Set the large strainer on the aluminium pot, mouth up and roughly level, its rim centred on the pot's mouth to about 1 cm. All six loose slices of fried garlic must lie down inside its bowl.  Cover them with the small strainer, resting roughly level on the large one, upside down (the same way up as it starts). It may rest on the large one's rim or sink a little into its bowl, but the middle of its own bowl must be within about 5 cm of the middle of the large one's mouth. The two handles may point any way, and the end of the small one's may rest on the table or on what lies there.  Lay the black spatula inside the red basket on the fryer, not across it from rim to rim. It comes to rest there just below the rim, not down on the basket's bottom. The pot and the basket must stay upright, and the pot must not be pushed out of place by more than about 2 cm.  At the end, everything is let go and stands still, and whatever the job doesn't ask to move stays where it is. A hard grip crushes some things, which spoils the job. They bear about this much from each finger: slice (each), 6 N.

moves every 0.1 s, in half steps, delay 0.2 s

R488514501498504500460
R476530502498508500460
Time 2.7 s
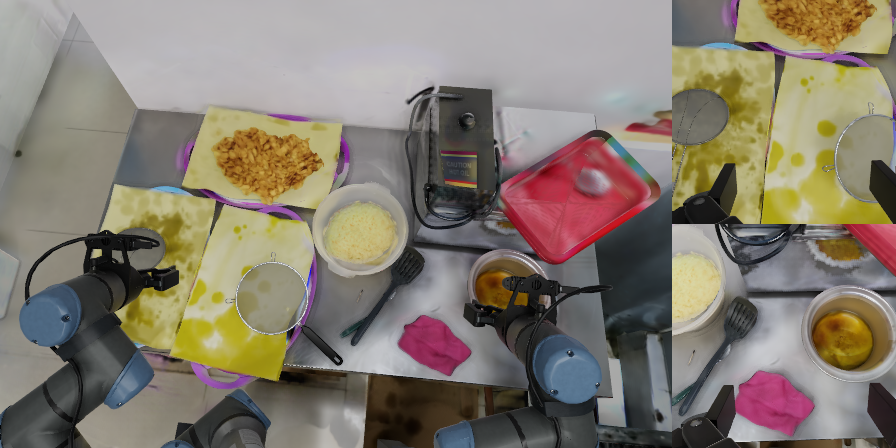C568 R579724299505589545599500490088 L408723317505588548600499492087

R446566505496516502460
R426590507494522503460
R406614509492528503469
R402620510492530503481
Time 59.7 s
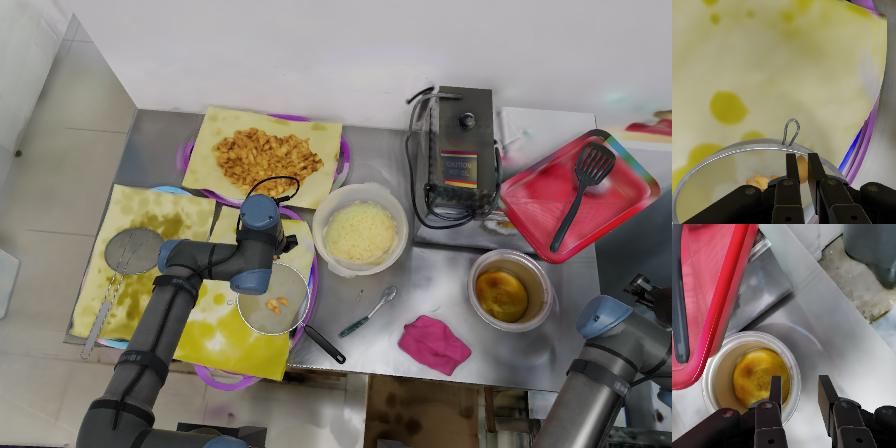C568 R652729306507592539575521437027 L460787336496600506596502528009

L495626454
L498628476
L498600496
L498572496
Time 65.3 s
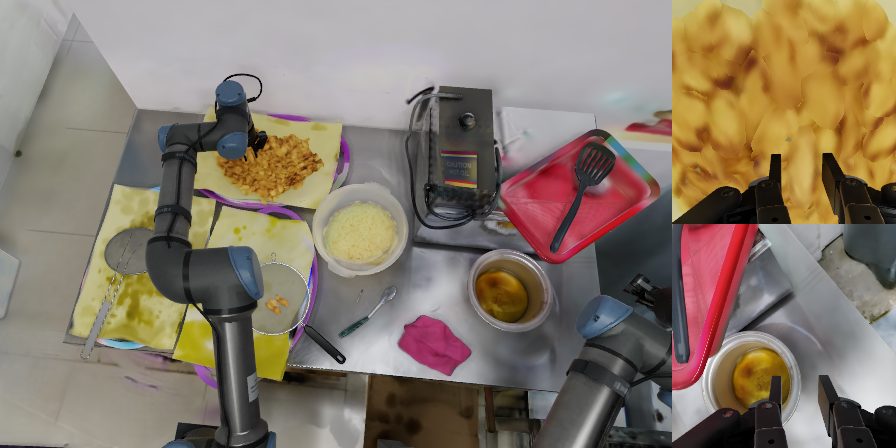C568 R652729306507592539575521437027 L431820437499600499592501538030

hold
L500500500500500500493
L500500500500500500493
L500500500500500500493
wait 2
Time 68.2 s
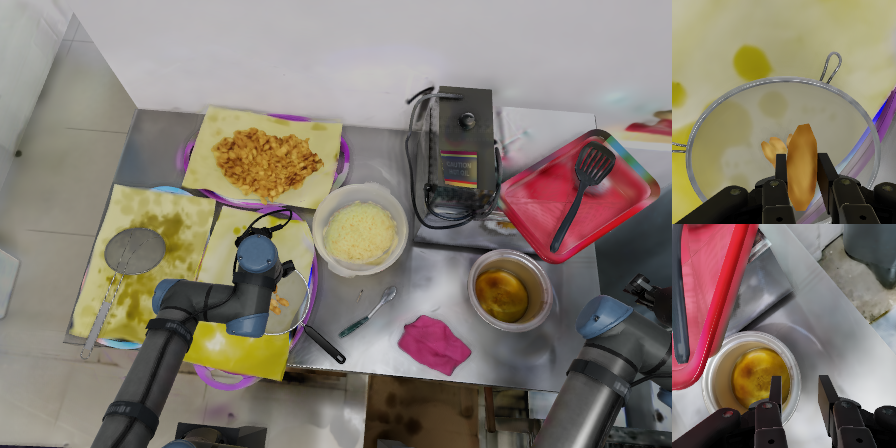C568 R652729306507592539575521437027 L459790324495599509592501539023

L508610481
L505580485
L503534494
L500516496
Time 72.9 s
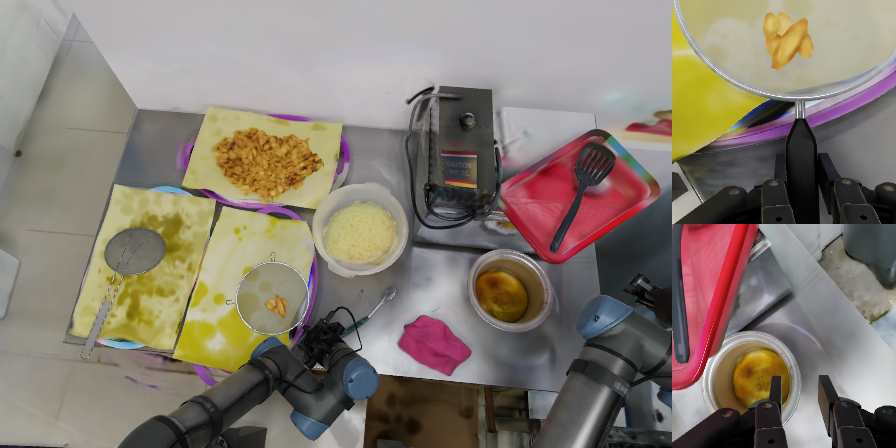C568 R652729306507592539575521437027 L485809295464585540565492575024

L551404485483516492490
L570398481481522490490
L576398478481524490490
L596410478483534494490
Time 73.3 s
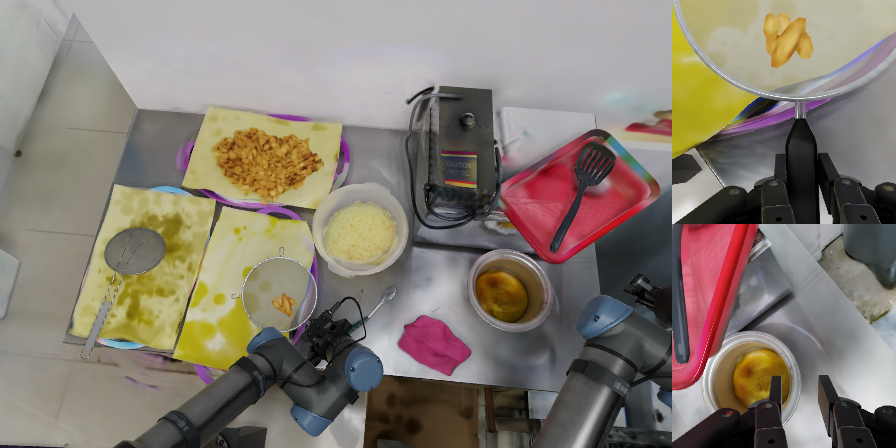C568 R652729306507592539575521437027 L492793293472590533571497570024

L610424475487544495490
L634458477492558497490
L648480477496564498490
L656498476498562500490
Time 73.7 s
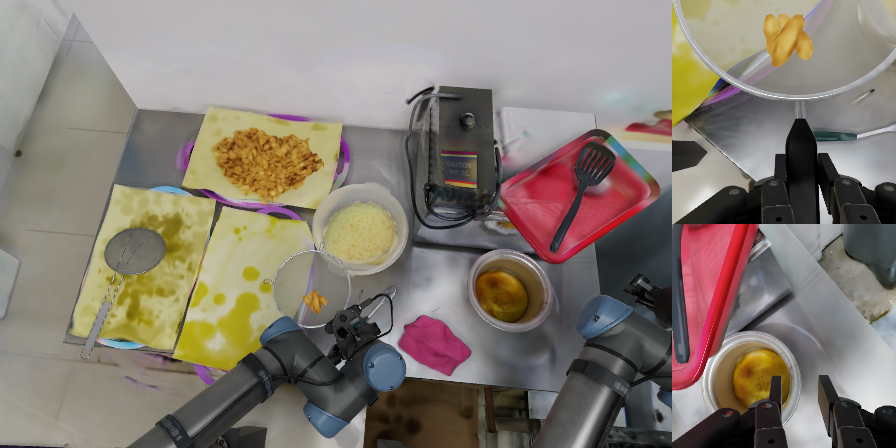C568 R652729306507592539575521437027 L511778289483594530587500549024

L658500476500556500490
L658504476500546500490
L658506474500540500490
L656504474500534500490
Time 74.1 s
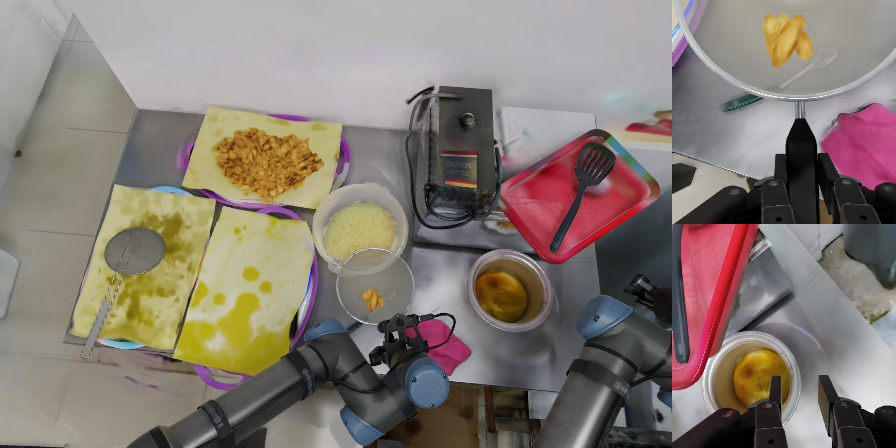C568 R652729306507592539575521437027 L536778285493594533598500519024

L656504472500534500490
L656506476500532500490
L657508478500532500490
L644510496500524500490
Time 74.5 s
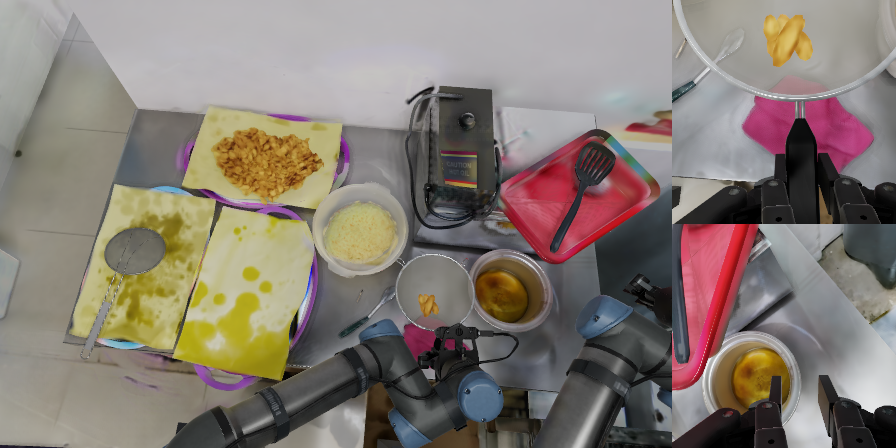C568 R652729306507592539575521437027 L568779280502594534600500494024

L629512507500516500490
L615516525500506500490
L609520529
L600532538
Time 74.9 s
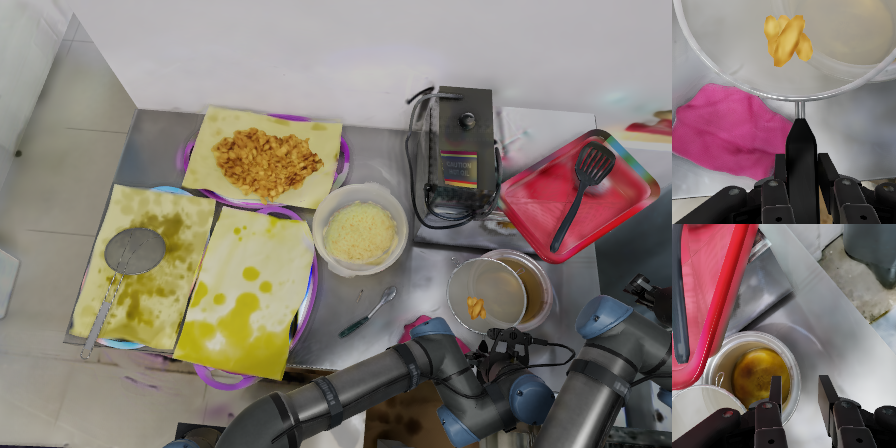C568 R652729306507592539575521437027 L593781280506594534598500482024

L591542543
L566542540
L546538534
L520522516
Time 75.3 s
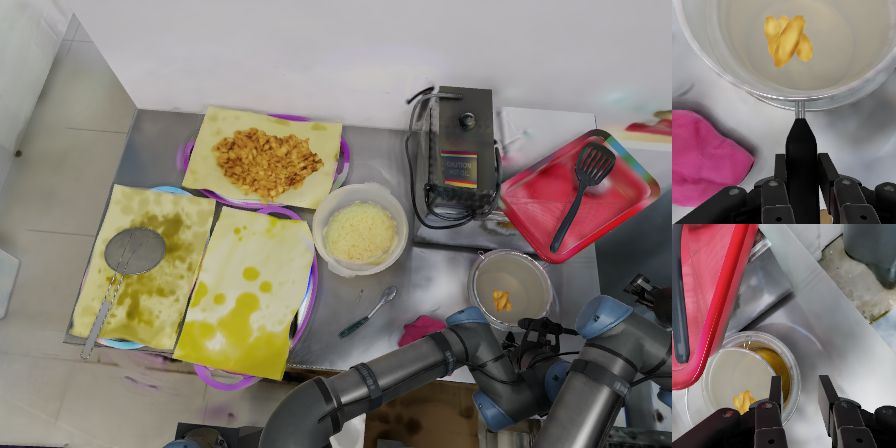C568 R652729306507592539575521437027 L608786286506594534598500482024

L509510507
L500502502
hold
hold
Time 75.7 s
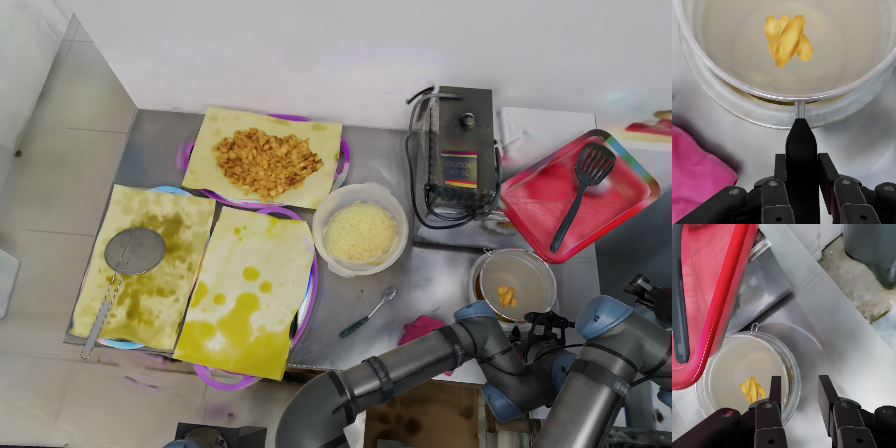C568 R652729306507592539575521437027 L612790289506594534598500482024

L498514502
L498528502
L496548500
L496558500
L496550500
L498538500
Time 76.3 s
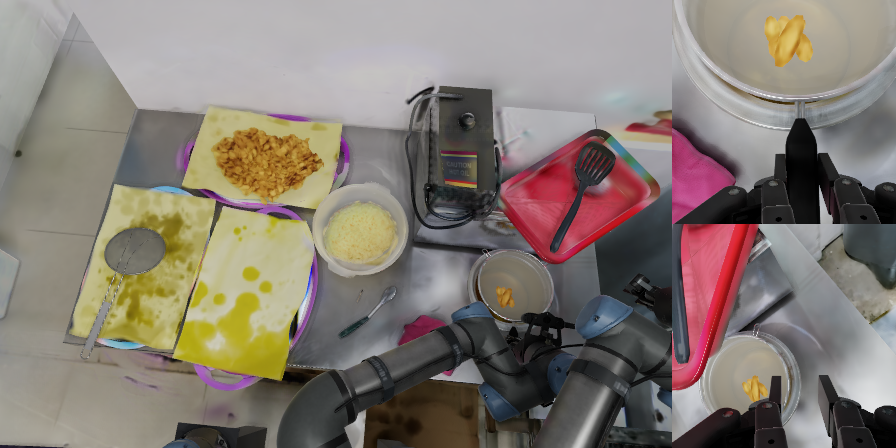C568 R652729306507592539575521437027 L612795289506594534598500482024

L498520500
L498512500
L498504498
L498504498
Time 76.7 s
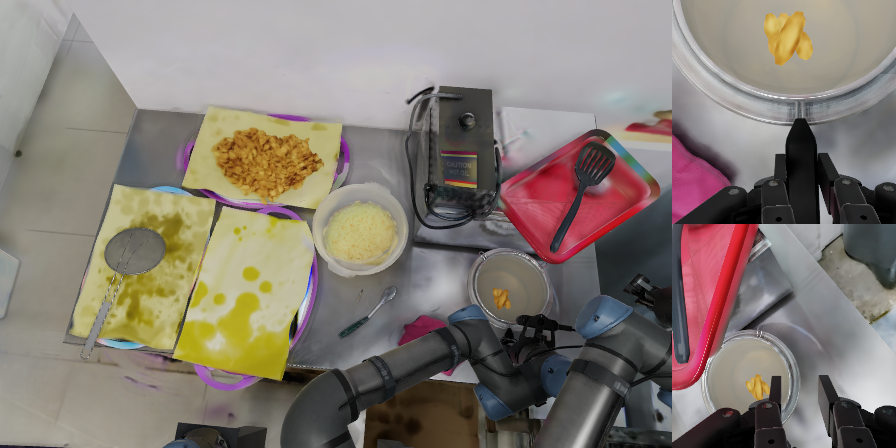C568 R652729306507592539575521437027 L612800290507594534598500482024

L498504498
hold
hold
hold
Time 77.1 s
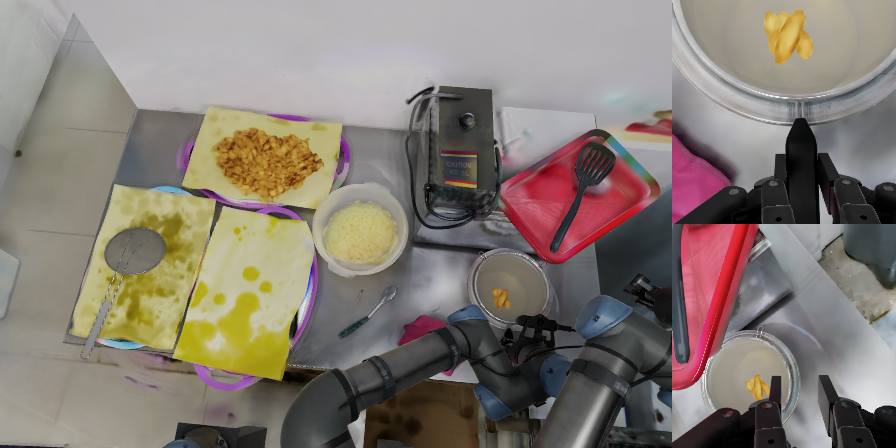C568 R652729306507592539575521437027 L611801289506594534598500482024

L500500500500500500518
L500500500500500500518
L500500500500500500518
L500500500500500500513
L495480494
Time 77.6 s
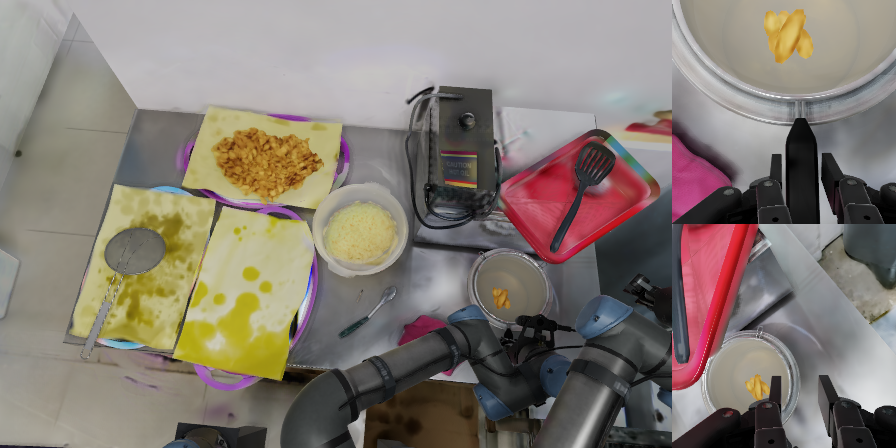C568 R652729306507592539575521437027 L611801289506594534598500482035

L493462489
L484430481
L478412478
L443416490500502500500
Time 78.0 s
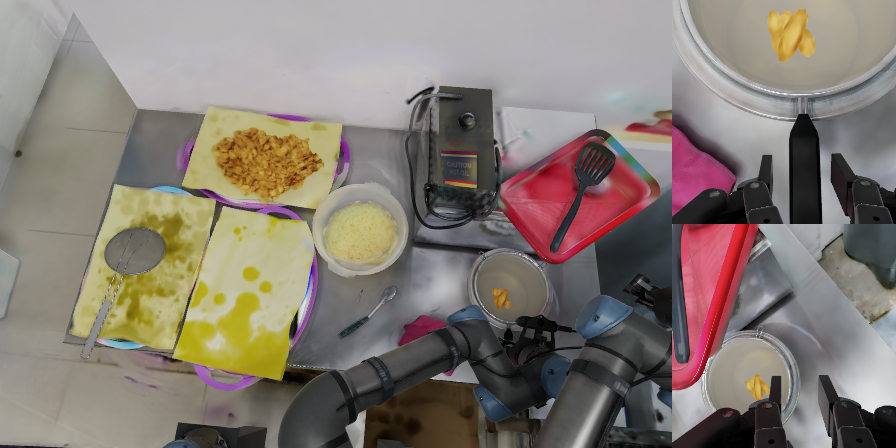C568 R652729306507592539575521437027 L610798288506594533598500482042

L411434499
L369460519498502502500
L352474527
L339484534496502502500
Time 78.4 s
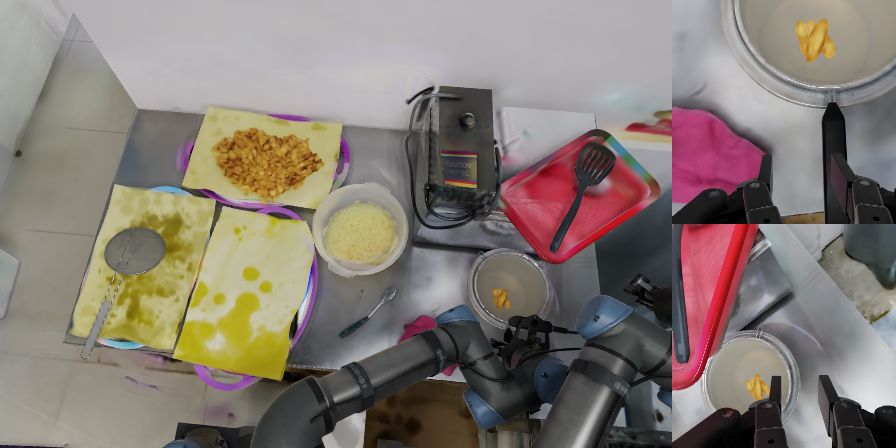C568 R652729306507592539575521437027 L596785287505594533598501481042

L338482532
L341484534496504500500
L338484532
L339486534498504502500
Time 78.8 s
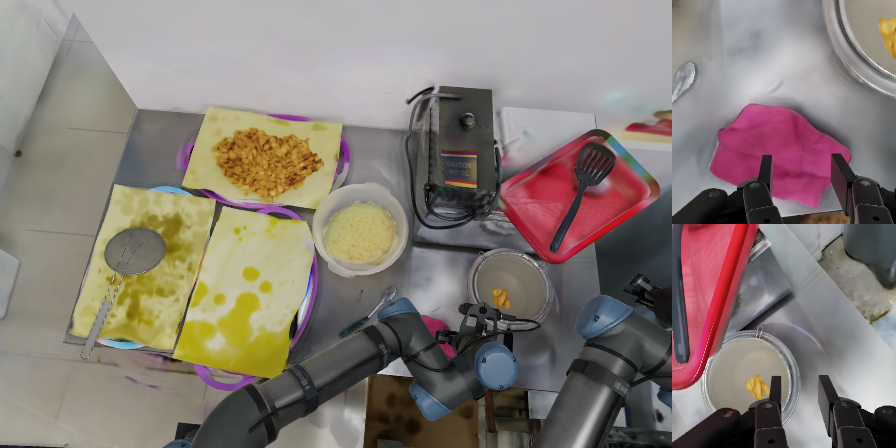C568 R652729306507592539575521437027 L570783292504595531598502480042

L338484532
L339486534498502502500
L338486532498502500500
L340488532496504502500
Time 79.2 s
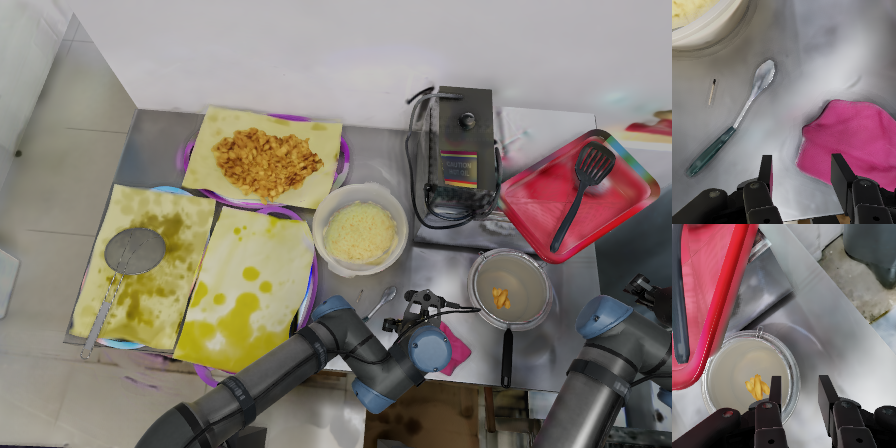C568 R652729306507592539575521437027 L540782298503595530598504479042

L340488532
L338490530498502502500
L336492528498502502500
L336494528
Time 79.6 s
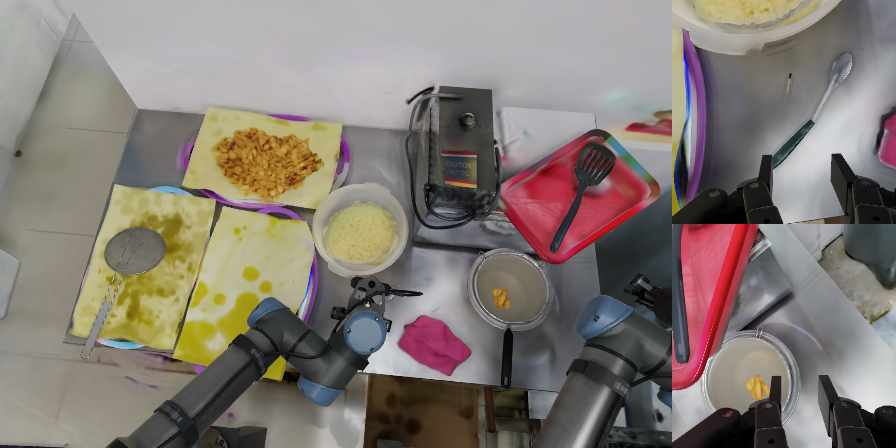C568 R652729306507592539575521437027 L511780304502596527597505477042

L338496526498502502500
L338500524
L337500522498502502500
L335504522498504502500
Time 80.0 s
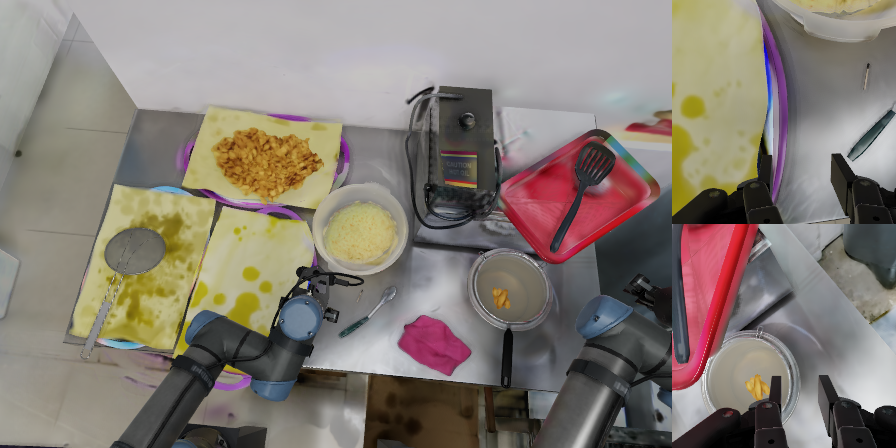C568 R652729306507592539575521437027 L481780308501597526597506476042

L335506520
L335508519498502502500
L337508516
L337508518498502502500
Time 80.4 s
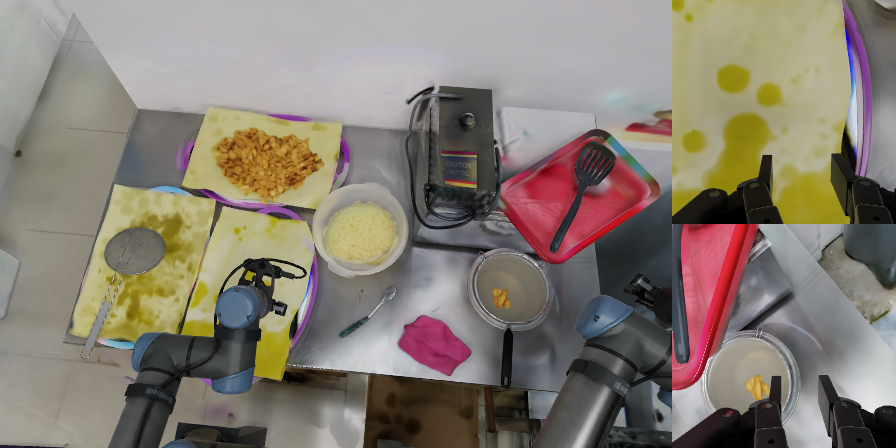C568 R652729306507592539575521437027 L451781312500597525596507474042

L335510517
L335510519498504502500
L335510517
L337510518496502502500
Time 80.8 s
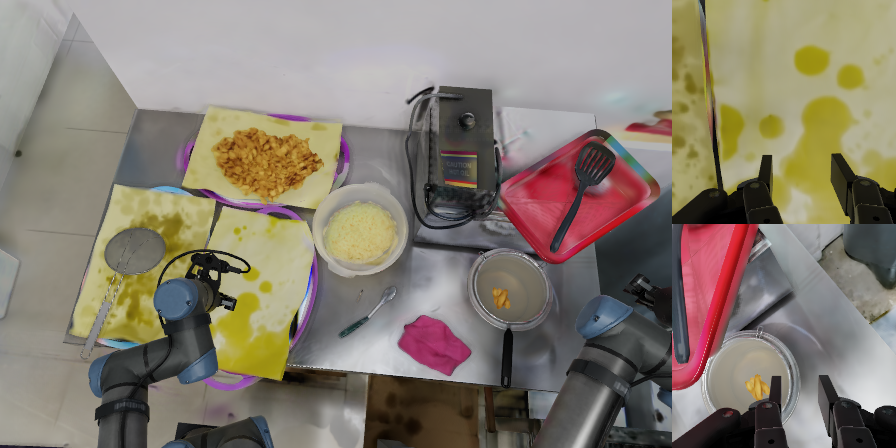C568 R652729306507592539575521437027 L418783316499597523596508473042

L333508519
L335508520498502502500
L333510519500502502500
L337522518498504504500
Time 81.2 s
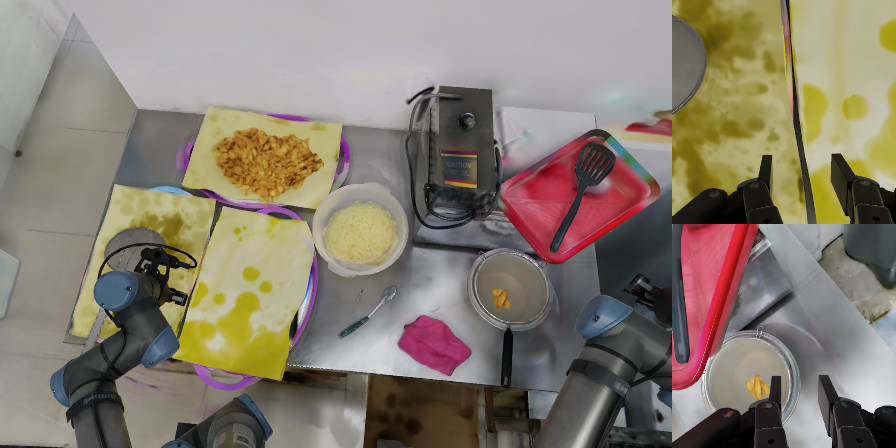C568 R652729306507592539575521437027 L388786319498598521596508472042

L337532518
L351550517
L361558514
L400554510
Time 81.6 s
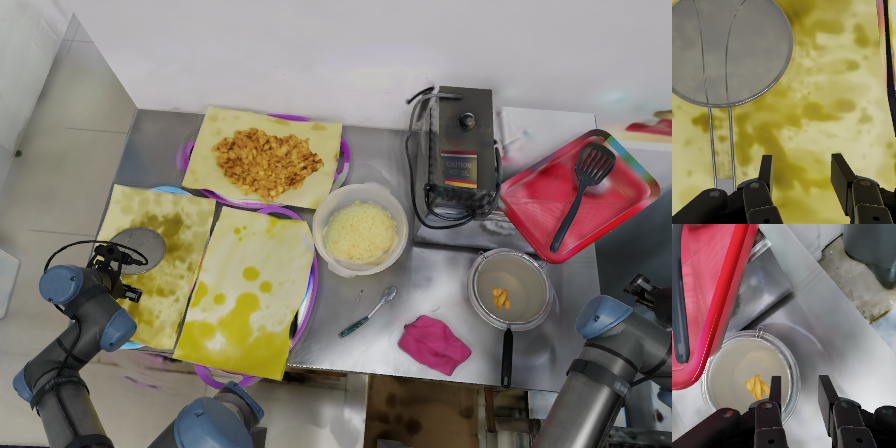C568 R652729306507592539575521437027 L363791321497598520595509470042

L431538509
L468516505
L484504504
L496496502
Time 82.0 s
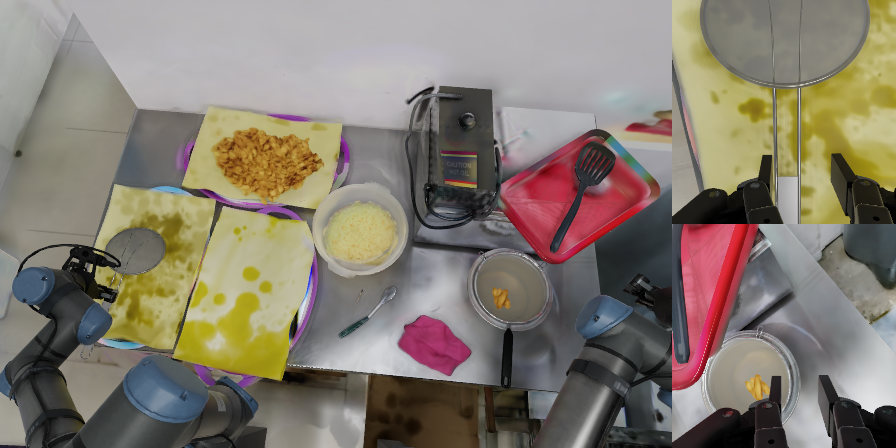C568 R652729306507592539575521437027 L345800323497598520595509470042

L498496502
L498496502
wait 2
L498512504
L497526508
L497552514
L500566516
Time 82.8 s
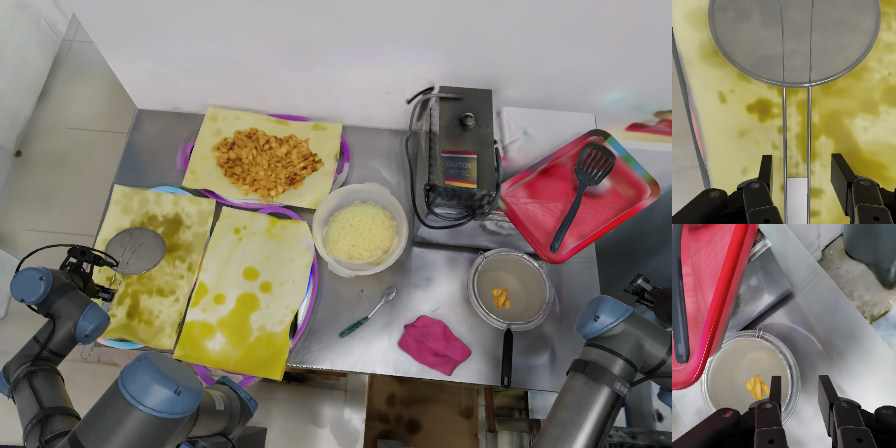C568 R652729306507592539575521437027 L344801324497598521595510470042

L501564512
L501552508
L502528502
L502514500
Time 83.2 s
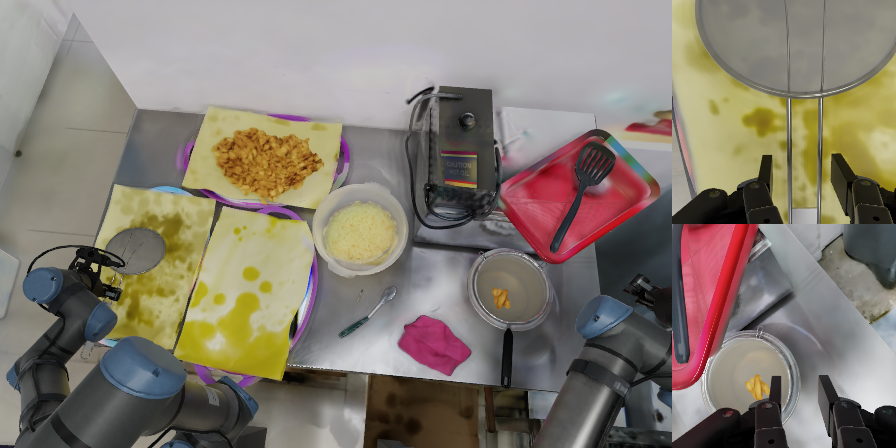C568 R652729306507592539575521437027 L344810326497598521595510470042

L502504498
hold
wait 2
L502502500498500500460
L502500500500500500460
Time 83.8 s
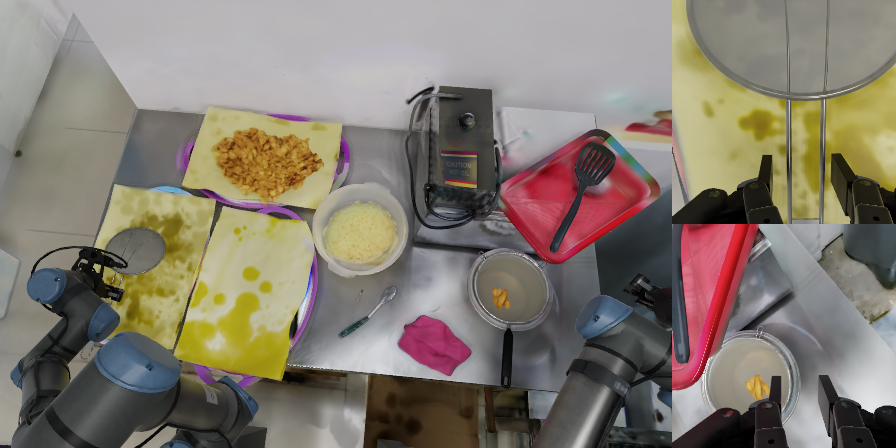C568 R652729306507592539575521437027 L344813327497598521595509470042

L500500500500500500460
L498498500500500500473
L500480500500500500476
L502460500500500500476
